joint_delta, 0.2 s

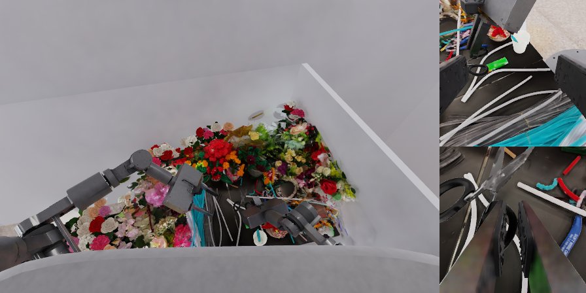R joints 113 -81 -131 -76 10 50 20, 469 -127 77, 60 24 -77, 37 -93 -1, 9. L joints -114 -81 141 -78 -74 64 73, 416 44 206, -22 -77 -60, -96 28 -1, 75. Torso joints 207. Base. Camera 63 3 970, 64 1 -77, -1 -100 -2

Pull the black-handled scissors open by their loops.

R527482511583487463522493 L502509494478504513488501 B500500500
